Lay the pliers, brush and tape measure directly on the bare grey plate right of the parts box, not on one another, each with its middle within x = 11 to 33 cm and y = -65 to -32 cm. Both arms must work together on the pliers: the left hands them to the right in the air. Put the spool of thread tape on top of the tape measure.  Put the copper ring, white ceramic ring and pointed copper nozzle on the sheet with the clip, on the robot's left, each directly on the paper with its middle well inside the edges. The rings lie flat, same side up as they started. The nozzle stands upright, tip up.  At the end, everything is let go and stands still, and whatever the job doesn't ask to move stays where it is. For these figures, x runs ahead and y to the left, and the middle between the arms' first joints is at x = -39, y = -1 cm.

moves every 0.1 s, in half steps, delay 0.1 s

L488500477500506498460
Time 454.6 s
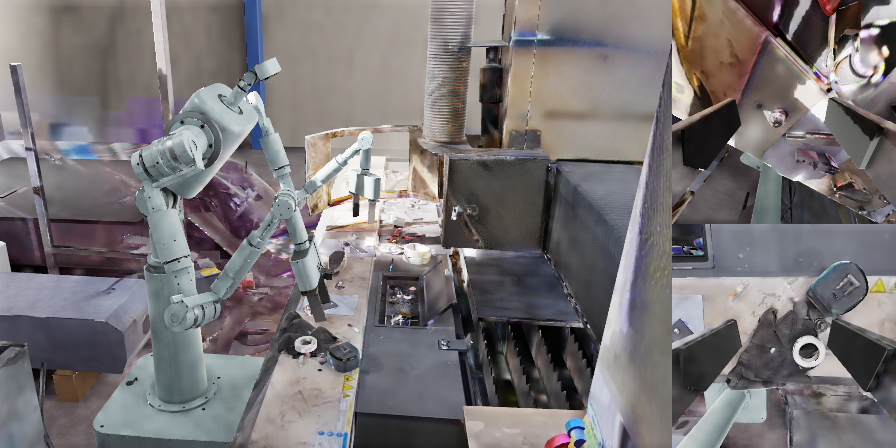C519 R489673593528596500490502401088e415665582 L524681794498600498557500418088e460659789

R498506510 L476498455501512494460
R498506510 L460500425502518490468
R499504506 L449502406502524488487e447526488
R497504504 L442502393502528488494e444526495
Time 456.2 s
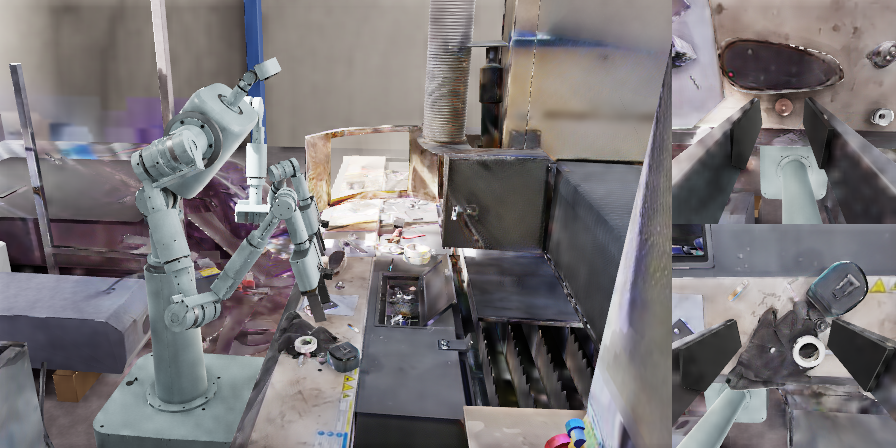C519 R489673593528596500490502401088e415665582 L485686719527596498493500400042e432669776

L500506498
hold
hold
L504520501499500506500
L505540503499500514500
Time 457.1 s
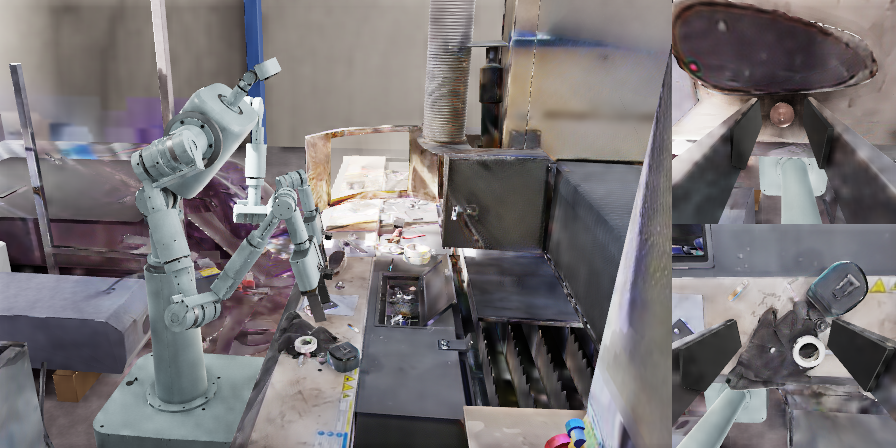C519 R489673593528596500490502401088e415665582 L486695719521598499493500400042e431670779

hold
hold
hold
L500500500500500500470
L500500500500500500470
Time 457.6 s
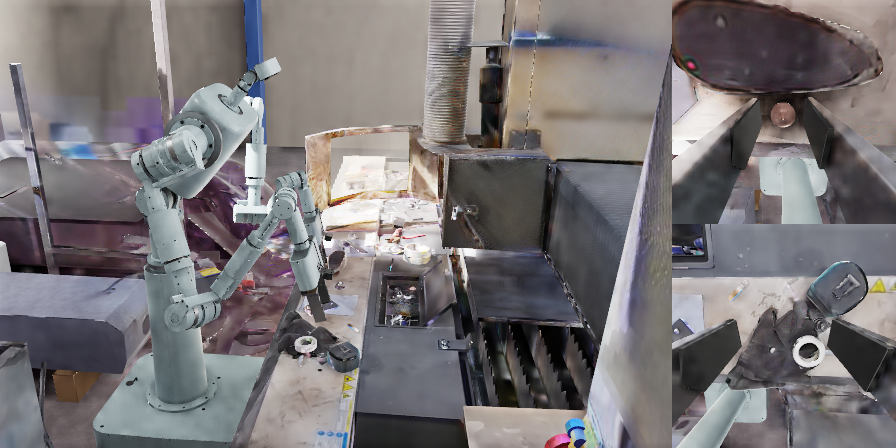C519 R489673593528596500490502401088e415665582 L486696719521598499493500400042e430670779

L500500500500500500485
L500500500500500500488
L500500500500500500488
L500500500500500500488
L502472500
L502444502
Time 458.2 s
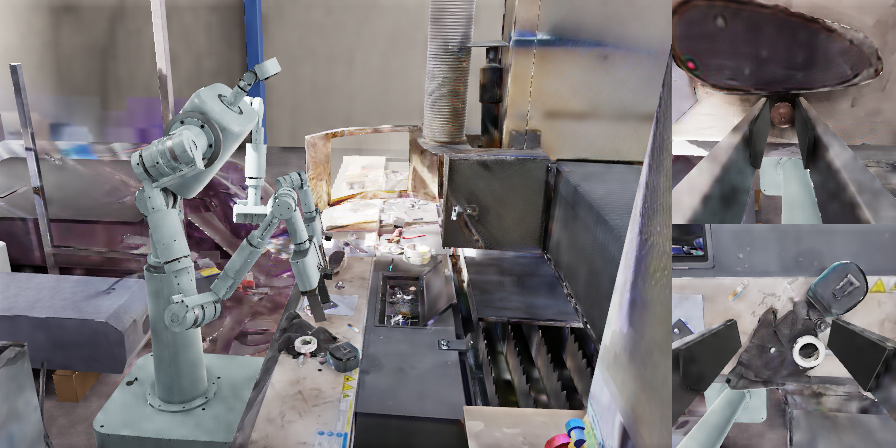C519 R489673593528596500490502401088e415665582 L486696719521598499493500400025e430670779

L519430518498496500490
L532430535498492500490
L555454562498482500490
L571476583498472500490e551494532
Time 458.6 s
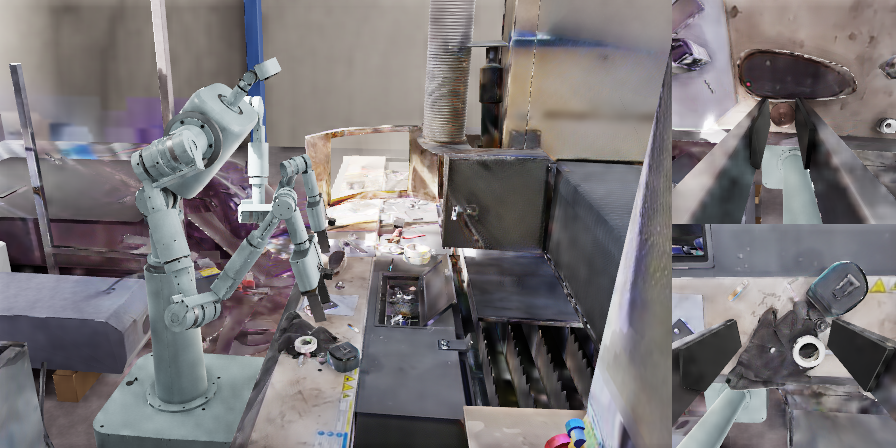C519 R489673593528596500490502401088e415665582 L490683725520598500498500400025e437667775

L577490597500470500490e553496551
L581494598500472498490
L579498597500472498490
L576500599500472500490
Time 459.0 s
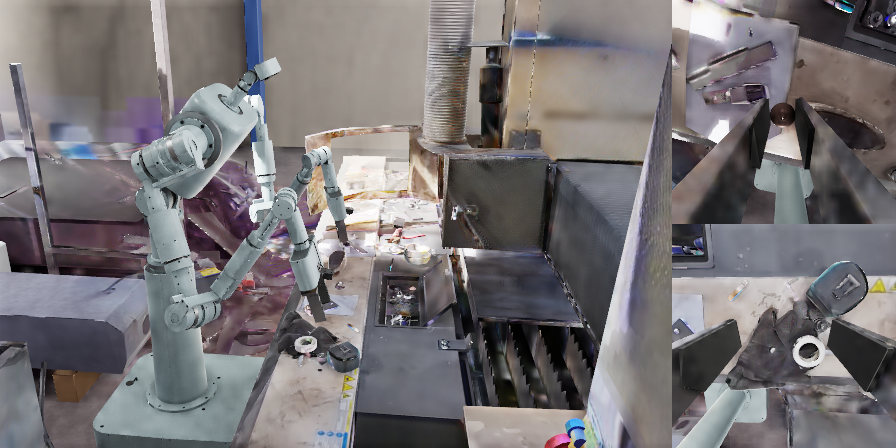C519 R489673593528596500490502401088e415665582 L504681742520598503516500401025e445666782

L576502599500470500490e543490551
L576504599502468500490e542488553
L561522581502476500490
L547542560500484500490
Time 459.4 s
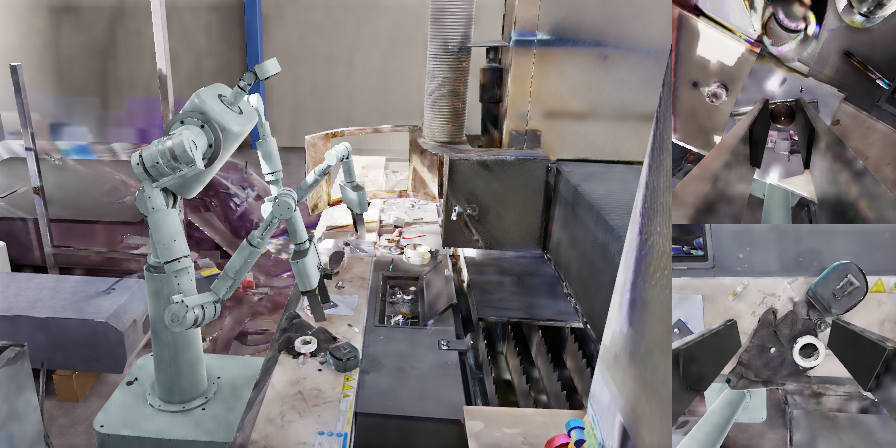C519 R489673593528596500490502401088e415665582 L521682765519598508539500408025e453664793

L524550533500492500490
L506548513
L497542504
L498534502
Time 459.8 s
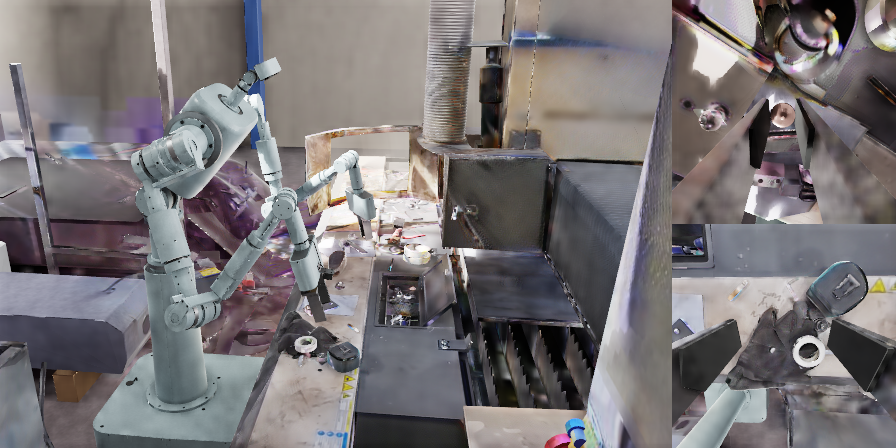C519 R489673593528596500490502401088e415665582 L526690770519598509544499410025e451665798

L498518500
L498506502
hold
hold
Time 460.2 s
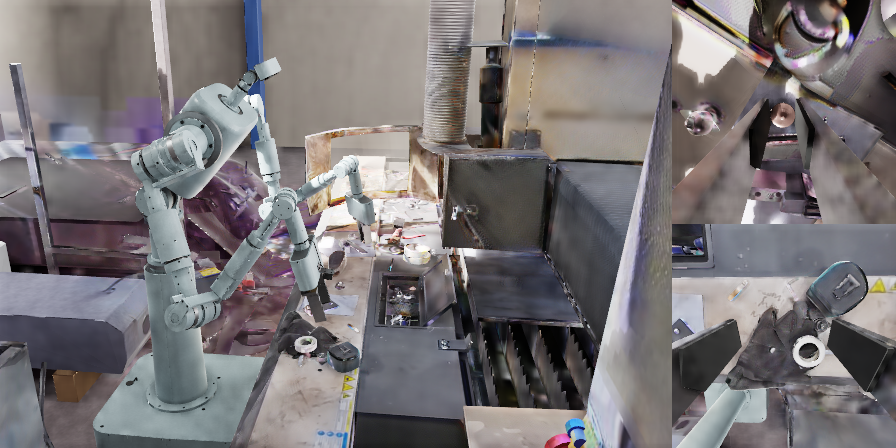C519 R489673593528596500490502401088e415665583 L526694771518598509544500410025e448667799

hold
R507500485497516495500 L500500500500500500516
R516500471493532493500 L502500500500500500516
R523502458492548488500 L502500500500500500507
R529500447489560484500
